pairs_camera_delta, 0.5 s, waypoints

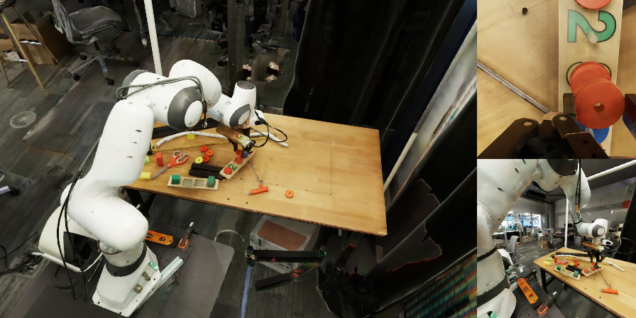R 5 -34 1428, -6 69 72, -81 -46 37, 36. Camera 1138, 0 -66 -75

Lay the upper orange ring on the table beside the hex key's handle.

position x=+21 y=+70 z=-49 rotation rx=+1.9 ry=+1.8 rz=-1.9 grip=-35
